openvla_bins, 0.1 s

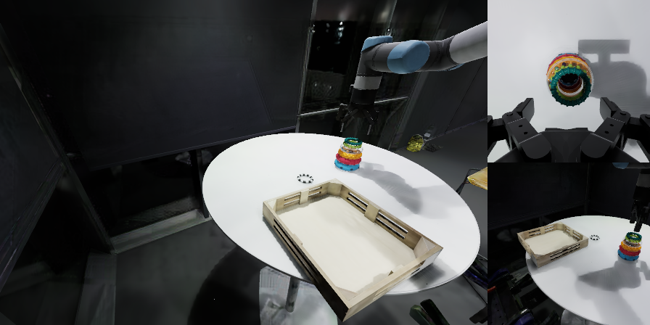R 425 -121 742, 3 88 48, 91 18 -38, 81. Camera 430, -2 -87 -49

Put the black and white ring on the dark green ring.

128 128 128 128 128 128 255
